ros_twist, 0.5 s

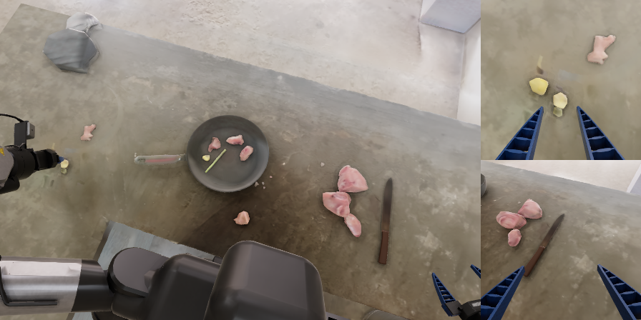R 237 -513 159, 70 38 -60, 47 -88 -1, 101. L 205 668 70, 33 19 -93, 50 -86 0, 47. Camera 135 25 931, 28 9 -96, 30 -95 0

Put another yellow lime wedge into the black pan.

right_twist: {linear: {x: 0.000, y: 0.000, z: 0.000}, angular: {x: 0.00, y: 0.00, z: 0.00}}
right_gripper: {position: 0.100}
left_twist: {linear: {x: 0.001, y: 0.000, z: -0.035}, angular: {x: 0.00, y: 0.00, z: 0.00}}
left_gripper: {position: 0.047}
